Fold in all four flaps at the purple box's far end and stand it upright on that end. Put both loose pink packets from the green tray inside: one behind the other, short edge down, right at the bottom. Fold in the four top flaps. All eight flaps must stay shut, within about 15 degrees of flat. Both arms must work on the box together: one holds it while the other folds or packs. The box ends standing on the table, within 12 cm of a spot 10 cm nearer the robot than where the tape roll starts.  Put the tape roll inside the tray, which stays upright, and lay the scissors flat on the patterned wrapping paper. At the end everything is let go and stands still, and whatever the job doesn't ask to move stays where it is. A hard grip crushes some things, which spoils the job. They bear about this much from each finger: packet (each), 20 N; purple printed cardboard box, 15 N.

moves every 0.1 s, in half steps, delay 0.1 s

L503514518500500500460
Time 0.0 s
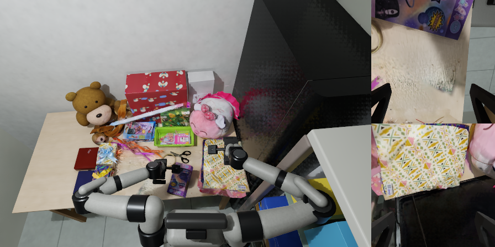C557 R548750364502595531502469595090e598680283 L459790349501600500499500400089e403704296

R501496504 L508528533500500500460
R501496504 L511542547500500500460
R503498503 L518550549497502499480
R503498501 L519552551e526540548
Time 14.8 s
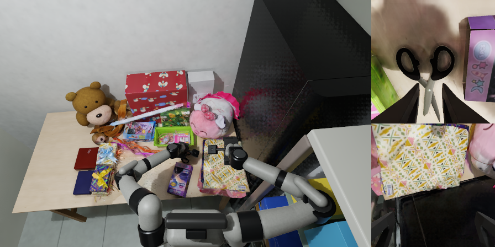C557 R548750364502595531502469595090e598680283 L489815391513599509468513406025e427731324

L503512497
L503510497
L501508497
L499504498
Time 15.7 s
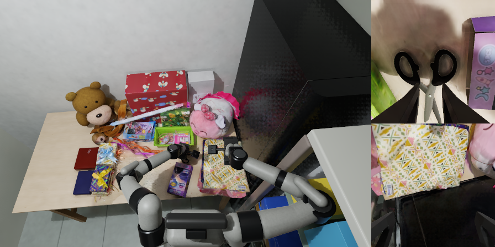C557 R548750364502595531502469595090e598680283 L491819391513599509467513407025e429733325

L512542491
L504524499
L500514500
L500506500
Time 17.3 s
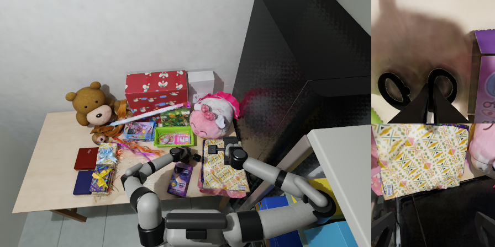C557 R548750364502595531502469595090e598680283 L493827389514599508466513407005e432738325

L498436501
L496452501
L494480502
L495498498
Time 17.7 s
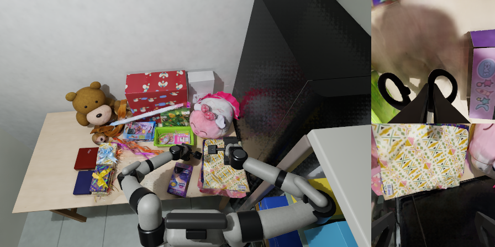C557 R548750364502595531502469595090e598680283 L494818390515598510465515407005e430734325

L496500495
L498500494
L498500494
hold
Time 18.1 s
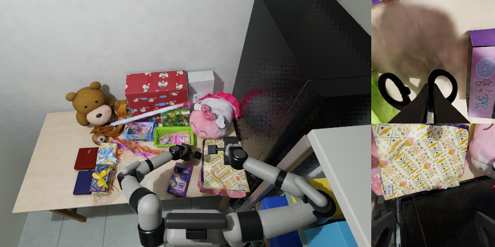C557 R548750364502595531502469595090e598680283 L494818390515598510465514407005e430734325

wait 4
R496494506502498499500e498498505
R481478524509494495500e491494516
R465452549519486489500e480488533
R439424570529478485500e468478546
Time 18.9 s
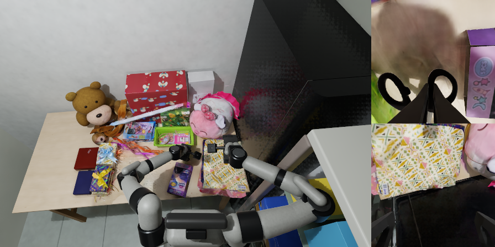C557 R547747367503593536499464593090e597679285 L493818389514599509466513407005e430734325

R418404578534474481500e454468554
R395382578540470475500e436458558
R369370568543468471500e420450555
R344360558546466470500e404442553
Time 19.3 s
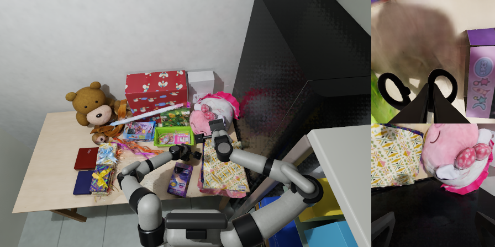C557 R531727383508581558477445580090e587673295 L493818389514599509466513407005e430734325

R338358535546468470500e394440537
R335370515546470470500e389442522
R338388494543472471500e388448510
R348406482539474473500e393456499
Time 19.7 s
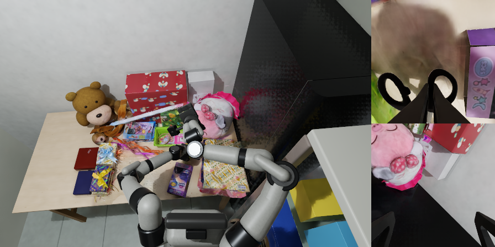C557 R499699390506556583449430551090e567662302 L493818389514599509466513407005e430734325

R371426474533480475500e408466494
R401452475525486480500e429478492
R442476481513492489500e457488493
R481492494505498496500e483496496
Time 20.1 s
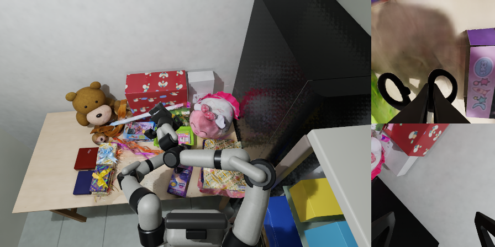C557 R474685385500537593433431527090e551656301 L493818389514599509466513407005e430734325

hold
R506500504
R505502502
R505502502
R503500501
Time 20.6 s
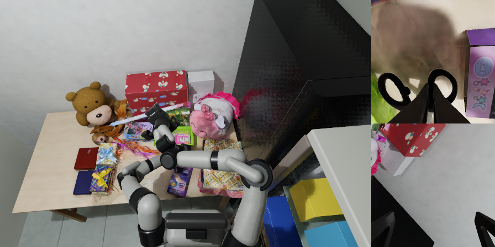C557 R473685385500536593432432526090e549656301 L493818389514599509466513407005e430734325

R503498501
R500504500e501502502
R490514497495498504500e500506511
R478530491488494507500e502514523
R465548487480490510500e505522537
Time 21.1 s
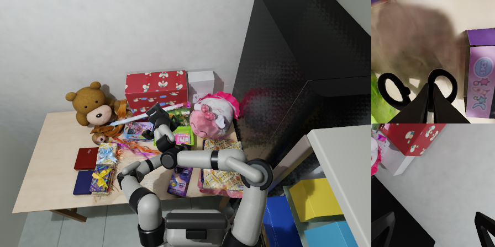C557 R473686385500536593433431527090e549657302 L493818389514599509466513407005e430734325

R450560476473486512500e503532548
R441570467465484515500e504540556
R436570460462484518500e504550563
R431570453459482522500e504562567
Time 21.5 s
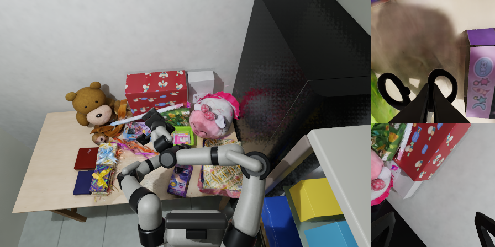C557 R465696382489552585438430535090e551663311 L493818389514599509466513407005e430734325

R428564446457478527500e507572570
R433552442454478530500e509584569
R439538439451480533500e507594566
R443522440450480538500e506604562
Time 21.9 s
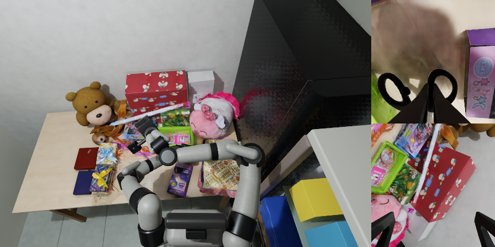C557 R452706372467570564446431548090e552678324 L493818389514599509466513407005e430734325

R453508443449480540500e503612554
R467494452450482542500e502622546
R482480464451484546500e501628536
R497470475452486548500e498632524
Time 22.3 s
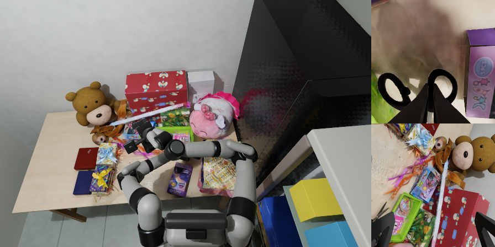C557 R444705363440572534459436565090e553699334 L493818389514599509466513407005e430734325

R514466491452488550500e496632512
R530466506454492549500e492632501
R546470519457496550500e489630489
R559476527461498549500e485626478
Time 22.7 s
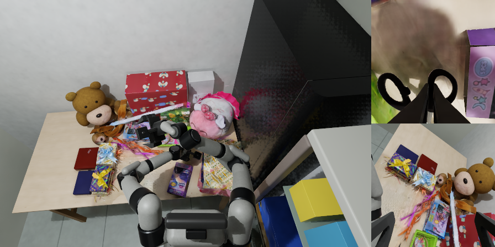C557 R446699363419557511473446580090e552722337 L493818389514599509466513407005e430734325

R571490535462502546500e484620470
R578500543466506545500e482612462
R583510544467508542500e481602456
R586520541470508539500e479592450
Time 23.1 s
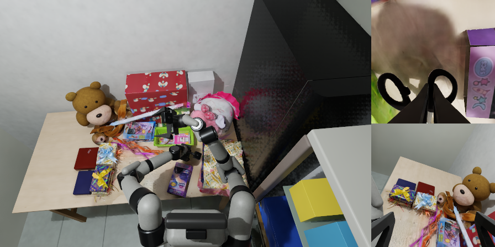C557 R462696372404526502493465594090e549748331 L493818389514599509466513407005e430734325

R584528537473510536500e479582450
R578536533476510532500e479572450
R572538527480510527500e480560452
R563534519482510522500e480548458
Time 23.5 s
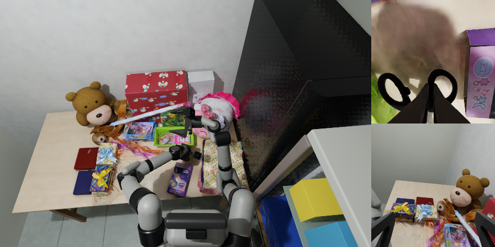C557 R479703381400505507506484599090e546763321 L493818389514599509466513407005e430734325

R552526513487508518500e484536468
R537518508492506514500e488524474
R522510502496504508500e492516484
R509498497e495506493
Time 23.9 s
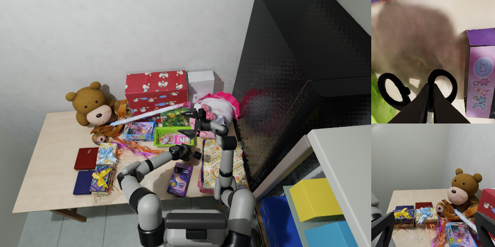C557 R488709384401496512513494599090e543770315 L493818389514599509466513407005e430734325

R505492496
R504492499
R504494499
R504494499
R504494499
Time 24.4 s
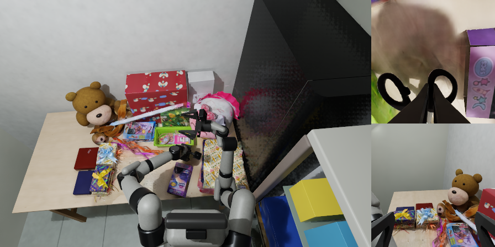C557 R488709384401495512513495599090e543770315 L493818389514599509466513407005e430734325

R502496499
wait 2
L512484493500504500495
L527470486500506500495
L552464480500512500495
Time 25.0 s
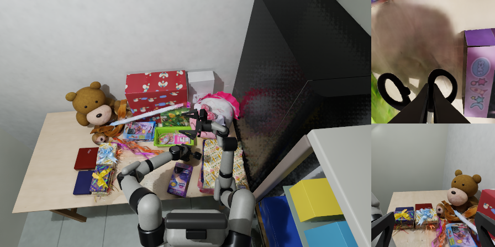C557 R488708384401494513513494599090e542770315 L494818388514599508465512407005e430733325

L565468480502516499495
L574474475502518499495
L558480483502512499495
L554480491504514499495
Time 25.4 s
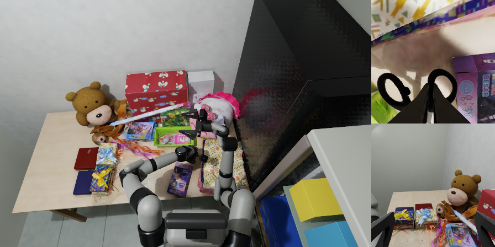C557 R488708384401494513513494599090e542770315 L505813382514599505457511410005e433732327

L561482486504518500495
L571482480503522501495
L559484487502516499495
L556488496504518499495
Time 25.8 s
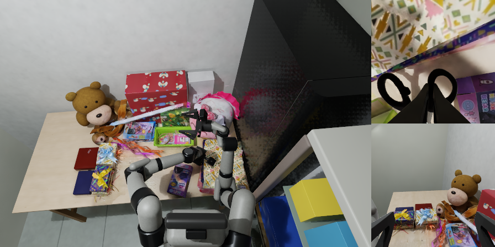C557 R488708384401494513513494599090e542770315 L514811379515599504449511415005e437732329

L562498494503522501495
L573502490503526501495
L559494491503520497495
L556500496501522497495
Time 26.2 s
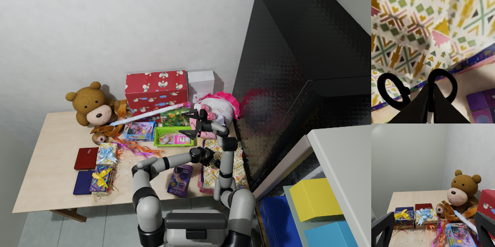C557 R488708384401494513513494599090e542770315 L525811377515599502438511422005e445733332

L556512501503526501495
L560514501503526501495
L552500491501518497495
L542502493499514498495
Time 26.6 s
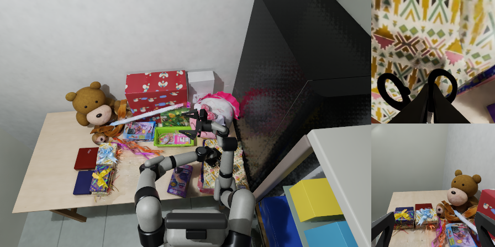C557 R488708384401494513513494599090e542770315 L537812376516599501426512434005e454734333

L532508499502514499495
L529510502502512499495
L533504496502512499495
L532500499502510499495
